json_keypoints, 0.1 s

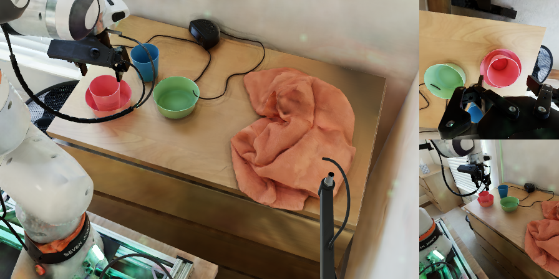R 385 141 124, 1 -1 -100, -20 98 -2, 87. Camera -303 -469 1059, 54 25 -80, 42 -91 0
{"arm": {"points": [383.7, 142.8, 244.2, 395.4, 88.5, 125.1, 374.1, 193.6, 123.4]}}

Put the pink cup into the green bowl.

{"arm": {"points": [384.5, 142.7, 207.0, 395.1, 89.6, 87.2, 374.6, 195.1, 86.8]}}
